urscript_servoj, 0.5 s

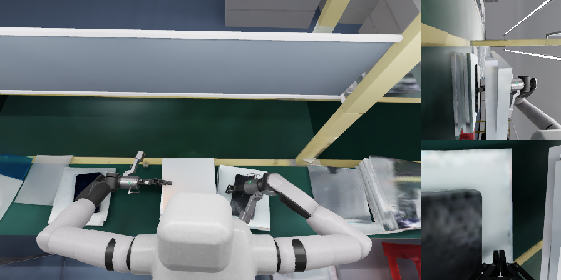R joints 12 67 -39 -127 -36 -30 50, 271 -101 84, 12 55 -83, 17 81 56, 0. L joints -22 65 59 -81 -90 53 -73, 289 164 126, -5 -100 0, 1 0 100, 24. Camera -17 -6 1175, 45 -1 -89, 1 -100 1
servoj([0.2015, 1.1762, -0.6752, -2.2187, -0.6288, -0.5166, 0.8685]) # right
rq_move(255) # right
servoj([-0.3927, 1.1299, 1.0362, -1.4076, -1.5641, 0.9203, -1.2777]) # left
rq_move(170) # left

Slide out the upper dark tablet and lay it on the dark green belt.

servoj([0.0750, 1.4111, -0.6312, -2.1970, -0.6851, -0.5703, 0.5846]) # right
rq_move(255) # left
